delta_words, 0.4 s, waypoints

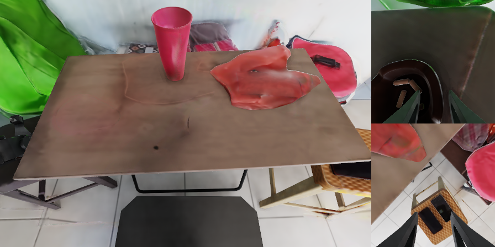R 494 259 308, -25 94 25, 68 -1 73, 44. L -586 620 266, -34 81 47, 89 12 43, 39. Base. Camera 361, 1 87 49, 100 -1 0

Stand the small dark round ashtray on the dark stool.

R right 0 close 1 L left 16 up 88 near 13 tipnear 1 ccw 2 tipleft 1 open 1 B500500500
